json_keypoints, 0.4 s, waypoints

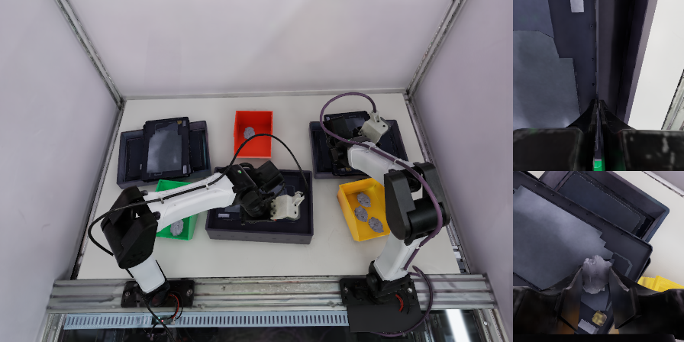R 400 -314 96, 50 -68 -53, -80 -59 -1, 32. L 189 33 86, 2 -25 -97, -100 7 -4, 3. Camera -174 -1 953, 52 3 -85, -1 -100 -3
{"right": {"points": [339.9, -232.1, 160.0, 421.5, -298.1, 96.1, 379.4, -329.2, 95.9]}, "left": {"points": [186.1, 63.6, 201.8, 177.8, 33.9, 85.3, 200.3, 32.4, 86.2]}}

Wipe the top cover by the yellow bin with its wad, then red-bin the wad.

{"right": {"points": [338.5, -232.4, 150.1, 410.6, -307.6, 88.5, 384.3, -326.3, 89.0]}, "left": {"points": [184.5, 61.2, 189.1, 171.2, 30.8, 73.4, 191.1, 29.3, 73.2]}}
